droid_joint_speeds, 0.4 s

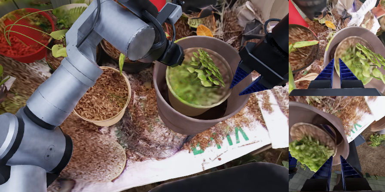R joints -74 -88 49 -94 -120 91 -10, 346 -259 270, -3 33 -94, -76 -62 -19, 27. L joints -88 22 -42 -65 74 76 79, 487 -134 243, 22 -55 -80, -75 -63 22, 19. Camera 142 31 807, 40 -9 -91, -23 -97 0

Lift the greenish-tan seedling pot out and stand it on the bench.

[-0.02, -0.01, 0.02, 0.00, -0.01, -0.01, 0.00, 0.73, 0.01, 0.01, -0.01, -0.03, -0.01, -0.01, -0.01, 0.84]
